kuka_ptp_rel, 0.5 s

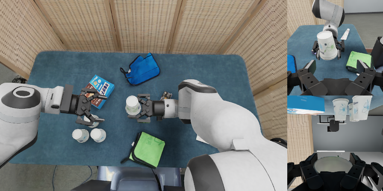R joints 18 30 -11 -129 96 86 -24, 453 61 173, -8 100 0, -100 -8 -1, 69. L joints 2 -6 14 -145 -62 104 95, 417 160 257, 5 -89 -46, -100 -5 -1, 85. Camera 251 -3 873, 36 1 -93, 8 -100 2

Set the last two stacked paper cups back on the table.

L: PTP_REL {A1 -5.06, A2 1.97, A3 -5.52, A4 2.77, A5 -6.37, A6 6.10, A7 -3.88}
L: GRIP(84.7)
